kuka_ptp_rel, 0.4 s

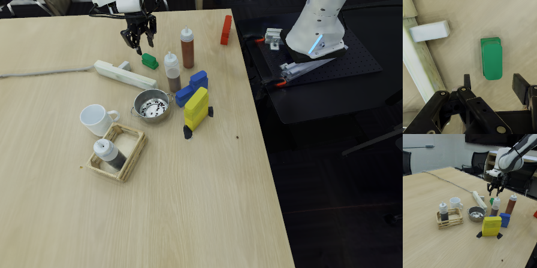R joints -10 34 3 -110 4 143 -142, 623 -65 92, 1 7 -100, -77 -64 -5, 56. Camera 548 592 621, -10 -44 -89, -98 21 1

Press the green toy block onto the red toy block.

PTP_REL {A1 1.00, A2 1.76, A3 -0.72, A4 0.11, A5 -1.46, A6 1.84, A7 -0.58}
